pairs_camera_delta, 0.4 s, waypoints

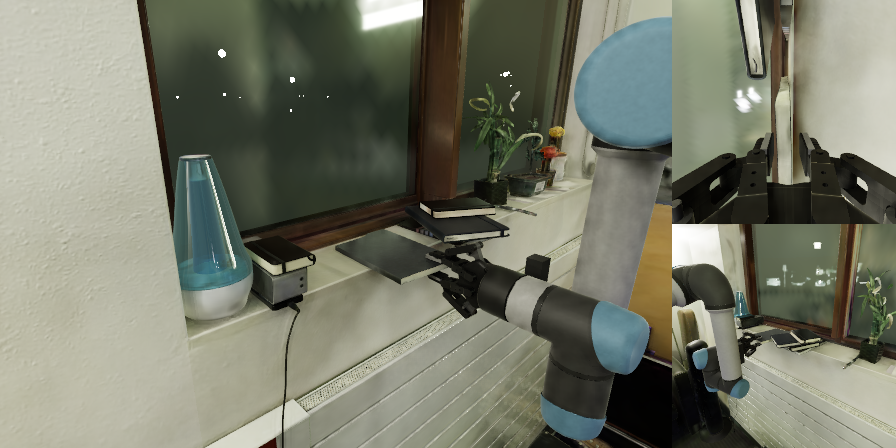R 179 75 694, -59 -23 78, 2 95 30, 24. Camera 288, -2 -95 -30

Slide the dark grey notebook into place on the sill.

position x=+11 y=+5 z=-12 rotation rx=-1.0 ry=+0.3 rz=-0.8 grip=-1
